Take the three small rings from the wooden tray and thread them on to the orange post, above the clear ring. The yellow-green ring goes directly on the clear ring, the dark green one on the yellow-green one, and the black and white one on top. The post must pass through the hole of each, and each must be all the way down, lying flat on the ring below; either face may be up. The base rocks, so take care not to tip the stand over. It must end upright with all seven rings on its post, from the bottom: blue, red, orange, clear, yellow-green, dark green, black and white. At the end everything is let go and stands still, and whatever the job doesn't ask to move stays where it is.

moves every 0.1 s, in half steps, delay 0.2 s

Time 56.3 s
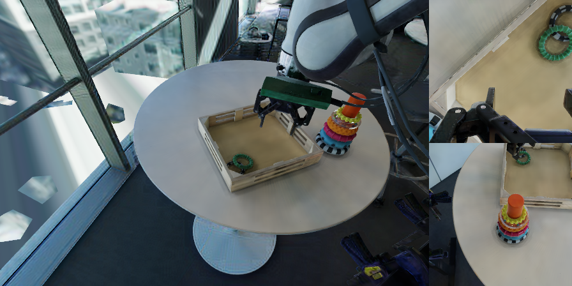C547 R539612363494600495407496535078e609478296

R420560493512518496500
R437548498512516496500
R468526503508512497500
R491510508504508497500
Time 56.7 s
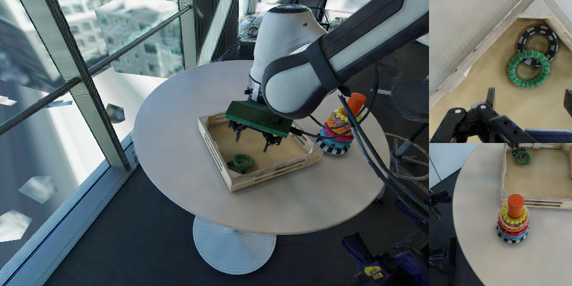C547 R524622358494600500409494541078e601485297

R506500509502506498500
R510496511502506498500
R511496508501506496500
R511498504501506496500
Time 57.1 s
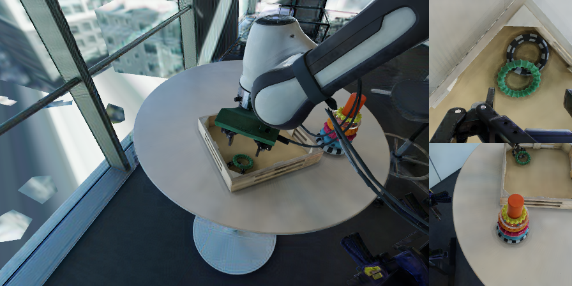C547 R522623359494600502410494542078e598488296

R511498504501506496500
R510498500
R508498497
R503498495
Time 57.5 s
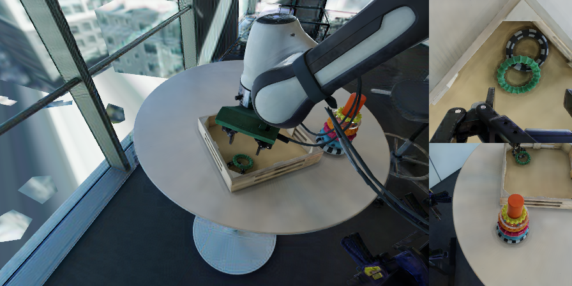C547 R523623360494600502410494544078e597488296

R501498496
hold
R502496502
R502496502
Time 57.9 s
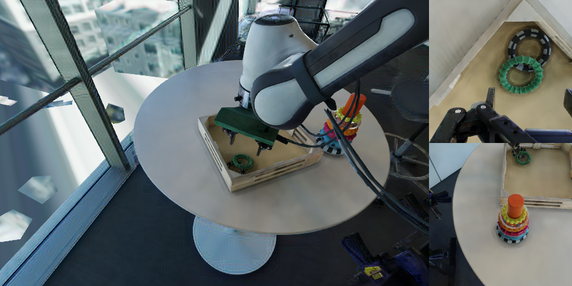C547 R523623359496600502411495545078e597488296

hold
hold
hold
R505522495493506497500
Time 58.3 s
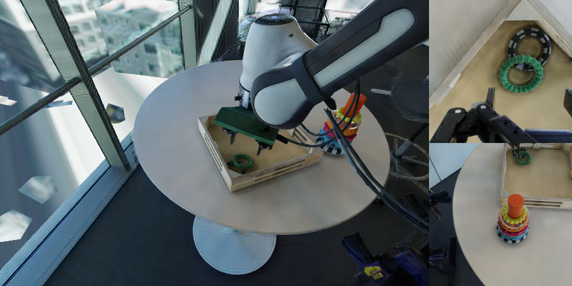C547 R523623359496600503411495545078e597488296

R507546493490514491500
R500560500491516495500
R485572510496514499500
R480574513498510502500
R478574514501506506500
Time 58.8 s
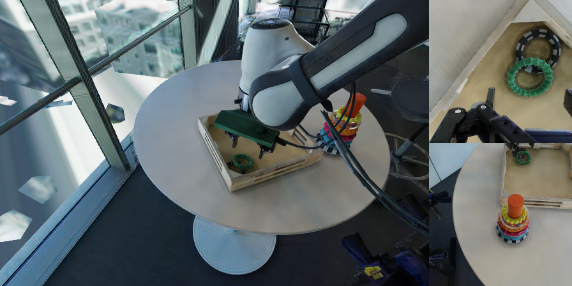C547 R525627358500600499413500549078e596490297

R478564512501504506500
R479554509501502506500
R483536507
R487522504499500504500
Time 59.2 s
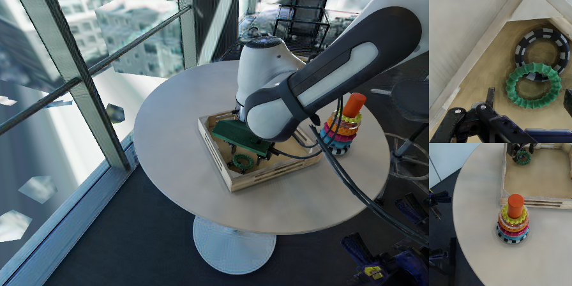C547 R524636359500600499414501551078e593495299

R488514504
R488510504
R490512502
R490512502
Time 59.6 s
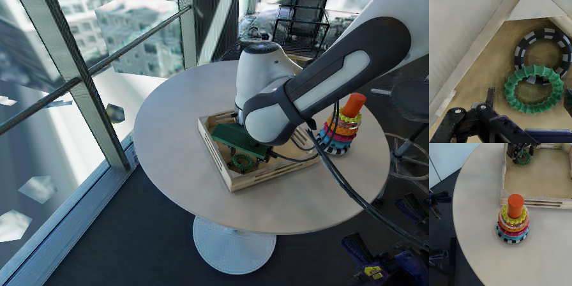C547 R524637359500600499414501551078e592497299

R490512502
R490512502
R492512501
R492512501
R494508501
R494504503
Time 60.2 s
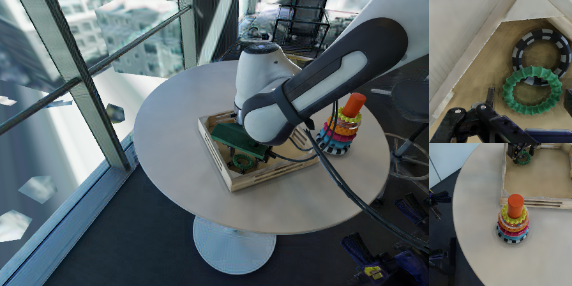C547 R523638359500600498414501551078e592498300

hold
hold
hold
hold
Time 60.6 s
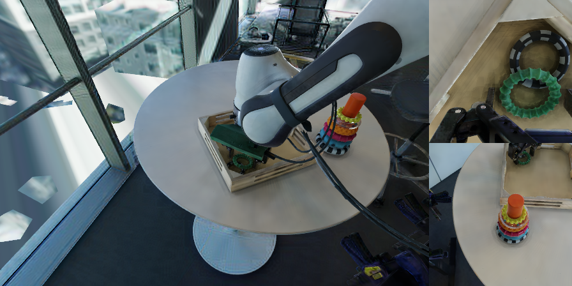C547 R523639360499600499414500551078e592499300

hold
hold
R502498498500500500460
R502498498500500500460
R502498498500500500460
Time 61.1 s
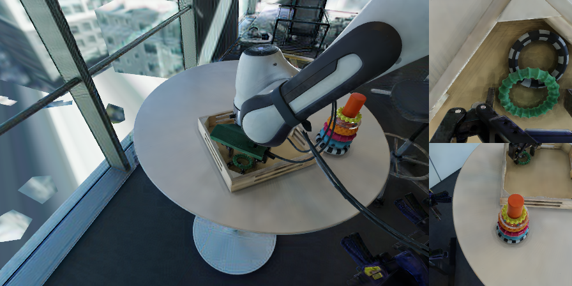C547 R523638360499600499414499551074e592499300

R502498498500500500460
R502498498500500500460
R502498498500500500460
R502498498500500500460
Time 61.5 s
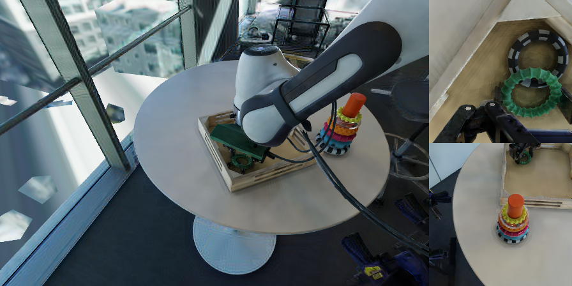C547 R522638360499600499414499551064e592499300

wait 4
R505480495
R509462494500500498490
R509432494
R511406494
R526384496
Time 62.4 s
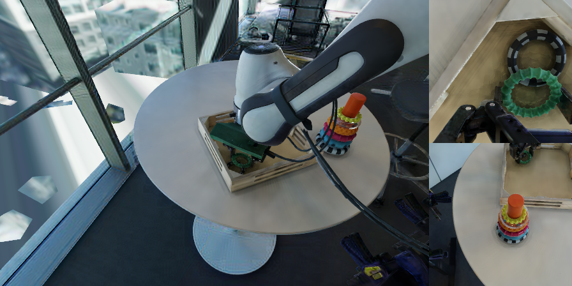C547 R522636360498600499414498551064e593496299

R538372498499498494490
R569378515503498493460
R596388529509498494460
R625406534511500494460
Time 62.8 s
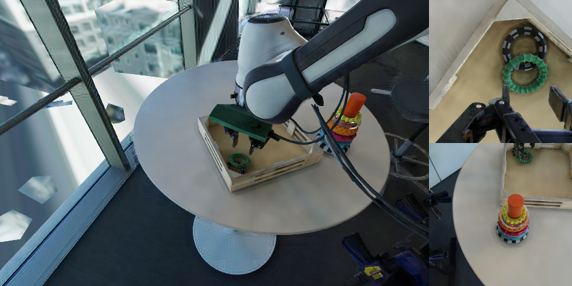C547 R523619361497600500414497550040e598488296

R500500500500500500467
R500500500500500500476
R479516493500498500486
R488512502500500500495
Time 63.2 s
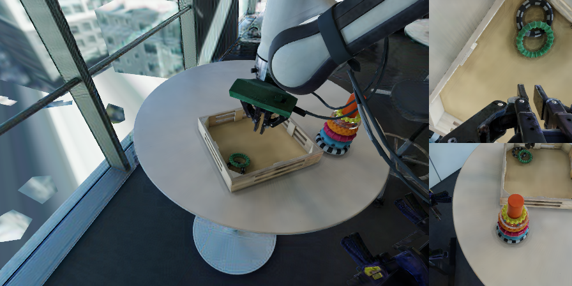C547 R531610365497600502414496550005e603480293

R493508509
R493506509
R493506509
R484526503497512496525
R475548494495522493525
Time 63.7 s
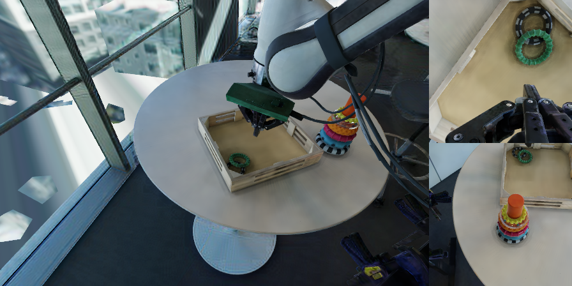C547 R530611364497600502413496550000e602481294

R458568489492530491540
R444580483492534489540
R445570487494532489540
R452558494496528488540
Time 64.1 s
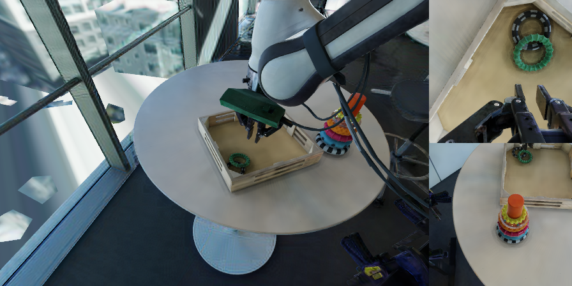C547 R527618362499600499419499559029e599486295

R464528506499518492540
R476506516501508496531
R486494516502504498522
R494490513501504496514
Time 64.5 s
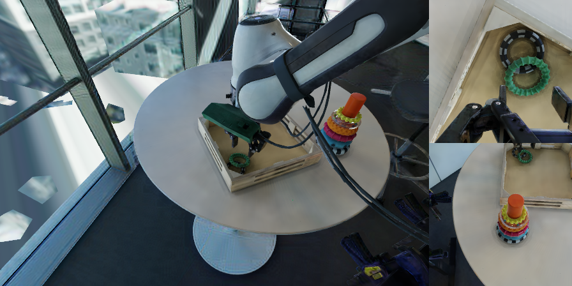C547 R520625360501600498425502566063e593492296

R499494506499504496505
R500496502
hold
R502500500499504496500
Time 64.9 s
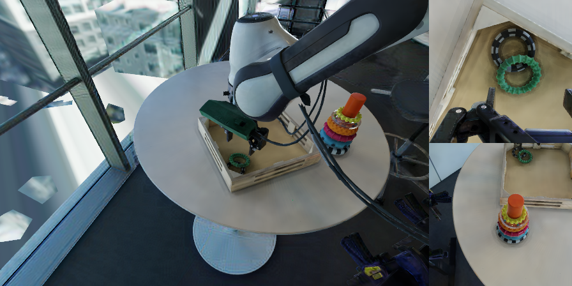C547 R519624362500600499425501566077e593493296

hold
hold
hold
hold
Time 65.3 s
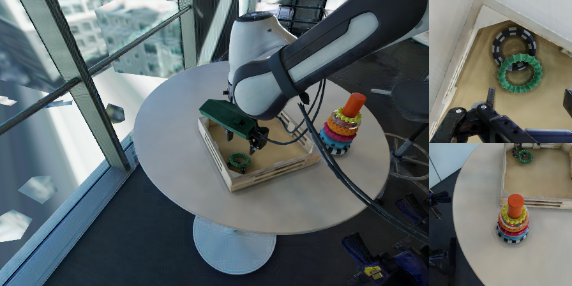C547 R520624362501600499426502567077e592493296

hold
hold
hold
hold
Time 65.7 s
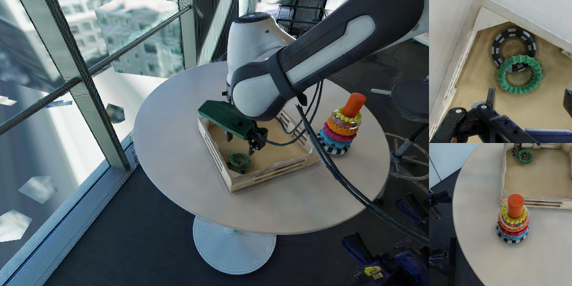C547 R520625362502600499426502567077e592494296

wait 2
R506520497500488500500
R511544494502478502500
R511560494502476502500
R509568494503478504500
R504562497503484504500
R498552500503488506500
R494540503503490506500
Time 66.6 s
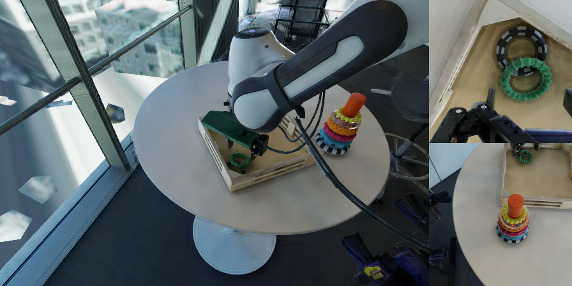C547 R521633361503600499421503561077e590497297

R492532503503492506500
R496518501501494504500
R498506498500496502500
R496500501
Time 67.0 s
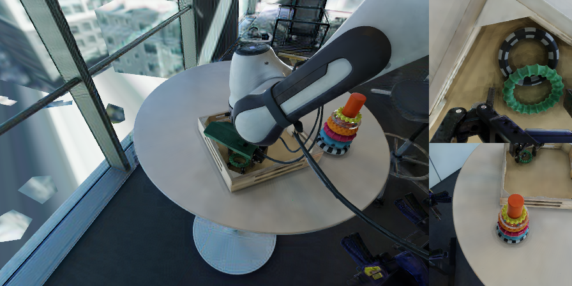C547 R522639361502600500420502560077e589500298

R494496501
R496498501
hold
hold
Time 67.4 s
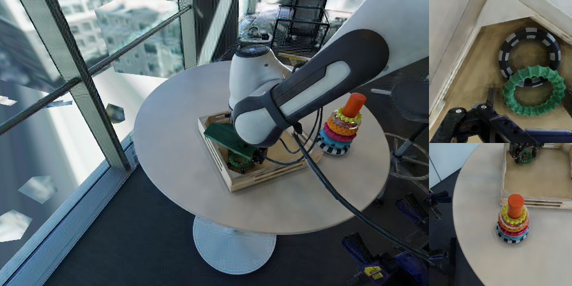C547 R522639361502600500420502560077e589501298

hold
R493496495
R490496491
R493494495500498502460
R496494499500498502460
R500494502500498502460
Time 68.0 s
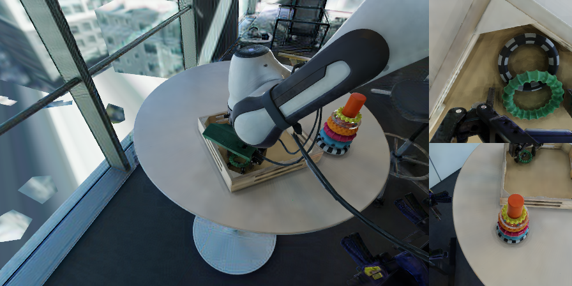C547 R520639360502600499420502560074e589501298

R502496502500498500460
R504498499500498500460
R504498499500498500460
R504498499
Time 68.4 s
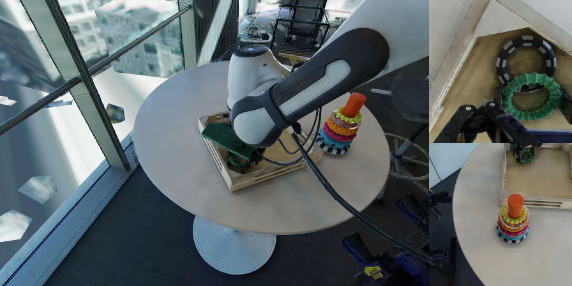C547 R520639360501600499420501560064e589501298

R504498499
R504498499
R504498499
R508480499
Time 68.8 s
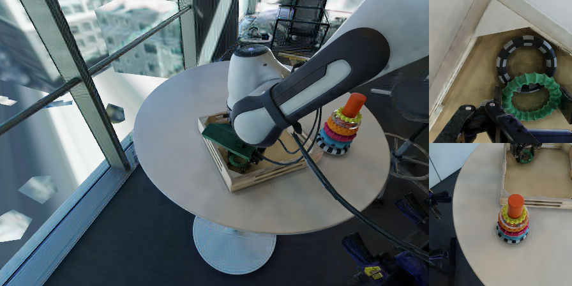C547 R520639360501600499419501559064e589500298

R510462496500500498490
R512430496
R513404494
R523382494499500496490
R536372494
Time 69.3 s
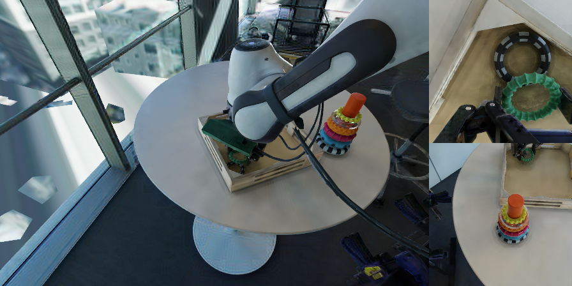C547 R519633361501600500419500559064e591497297

R569380511505500495490
R598390527510500496490
R626408528512500496490
R642420524509500494490
